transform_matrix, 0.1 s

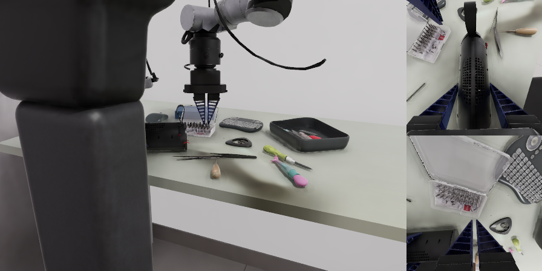R 368 -64 49, -4 -2 -100, 45 -89 0, 10. L 208 41 28, 30 -54 -79, -88 -48 -1, 73. Camera -441 -407 300, 87 38 -32, 40 -92 0
right matrix: 0.890 0.454 -0.037 0.368 0.454 -0.891 -0.015 -0.064 -0.040 -0.004 -0.999 0.049; gripper: 0.010
left matrix: 0.374 -0.877 0.300 0.208 -0.694 -0.480 -0.536 0.041 0.615 -0.008 -0.789 0.028; gripper: 0.073

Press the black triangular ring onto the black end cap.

right matrix: 0.929 0.349 -0.119 0.363 0.349 -0.937 -0.026 -0.091 -0.121 -0.018 -0.993 0.053; gripper: 0.051
left matrix: 0.374 -0.877 0.301 0.208 -0.695 -0.480 -0.536 0.041 0.614 -0.008 -0.789 0.028; gripper: 0.033
